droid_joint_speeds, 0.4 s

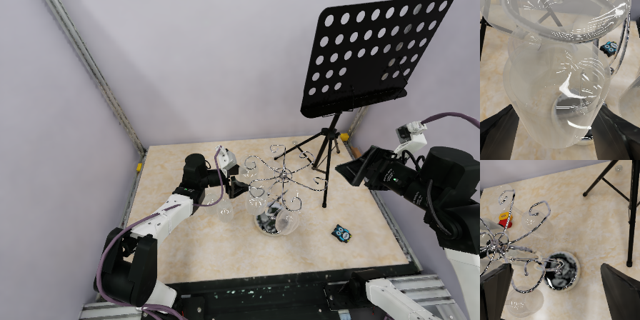R joints 4 51 82 -49 -14 21, 251 -245 402, 91 27 -32, 12 -90 -41, 86. L joints -20 91 58 25 61 4, 345 30 247, 15 -99 -7, -99 -16 5, 69. Camera -60 75 845, 64 -3 -77, -7 -100 -2

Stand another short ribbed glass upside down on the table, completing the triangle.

[0.00, 0.00, 0.00, 0.00, 0.00, 0.00, 0.01, 0.00, 0.00, -0.01, 0.01, -0.01, 0.00, 0.40]
